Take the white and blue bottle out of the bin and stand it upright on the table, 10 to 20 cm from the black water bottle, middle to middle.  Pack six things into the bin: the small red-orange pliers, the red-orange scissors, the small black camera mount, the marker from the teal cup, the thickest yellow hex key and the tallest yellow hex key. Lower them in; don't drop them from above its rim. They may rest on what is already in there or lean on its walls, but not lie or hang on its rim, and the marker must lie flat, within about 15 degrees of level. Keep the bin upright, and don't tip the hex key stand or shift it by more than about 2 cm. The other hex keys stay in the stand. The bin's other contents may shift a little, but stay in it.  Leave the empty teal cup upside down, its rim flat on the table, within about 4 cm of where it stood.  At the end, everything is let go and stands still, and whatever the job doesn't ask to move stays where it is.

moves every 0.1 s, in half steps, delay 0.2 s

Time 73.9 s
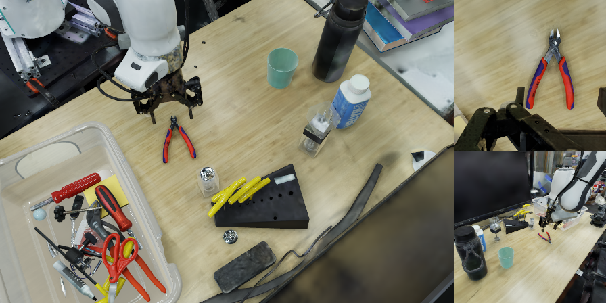C563 R472688361502599486599500517077e419539426

R496496502
R498498504
R498498504
R498496504
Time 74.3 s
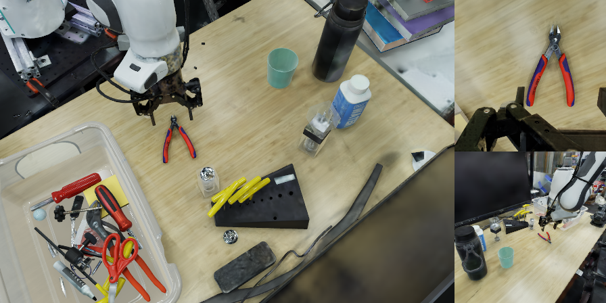C563 R472688360503599486599500517077e419539426

R498496504
R498496504
R498496504
R496498504
R496498504
R496500504
R496500504
R496500502
hold
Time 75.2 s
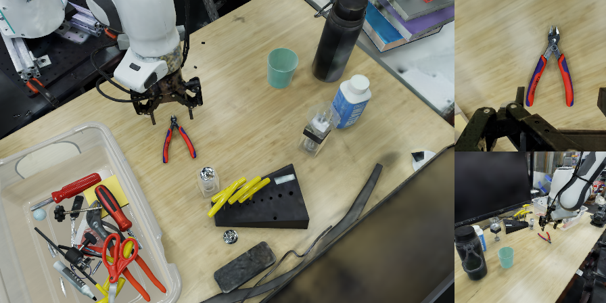C563 R472688361503599487599500517077e419538426

hold
hold
hold
hold
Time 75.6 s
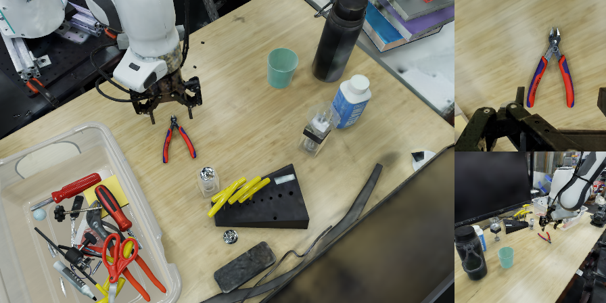C563 R471688361503599487599500517077e419539425

hold
R500528496
R502554492
R504576488
R507592480
R511590476494500502500
R515584475494500502500
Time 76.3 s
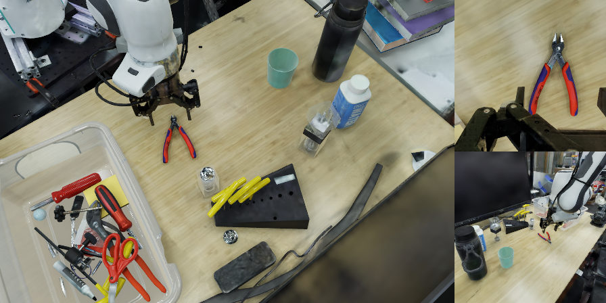C563 R470693362503599489599499517077e422541423

R517560479494500500500
R519540481
R517526485
R517518487
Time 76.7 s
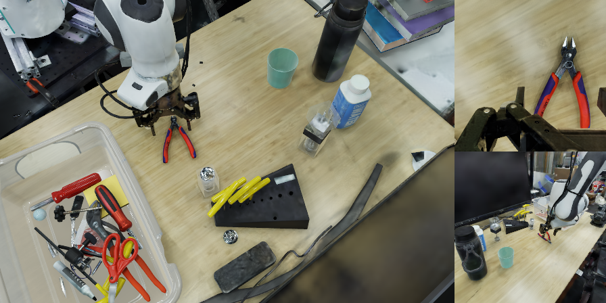C563 R470702361502599488599501517077e427546420

R514516489
R514516489
R510518490496500500460
R506516492498500500460
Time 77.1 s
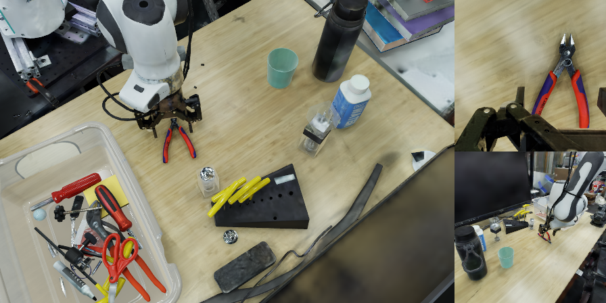C563 R471702360502599487599500517077e428547419

R502510496498500500460
R502504498500500500460
R498500500500500500460
R492502500500500502460
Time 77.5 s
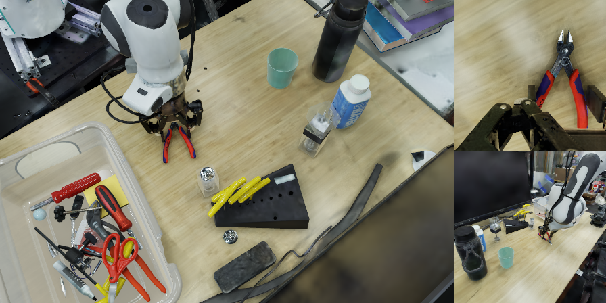C563 R473704359503599486598499517047e430549418

R490500502502500502461
R490500502502500502462
R490500502502500502462
R490500502
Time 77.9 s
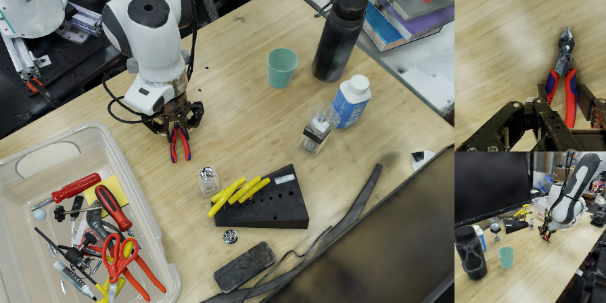C563 R473704359503599486598499517038e430549419

R490500502
R490500502
R490500502
R490500502
R490500502
R490476502
R490452502
R492404498
R502358496500500500490
R506324490500502496490
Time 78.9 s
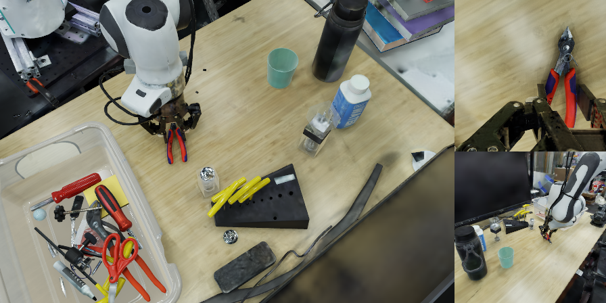C563 R470701356501599487599502517038e427546420

R505308486500506494490
R491316468502508494490
R478328451502510494490
R461358422500514494490
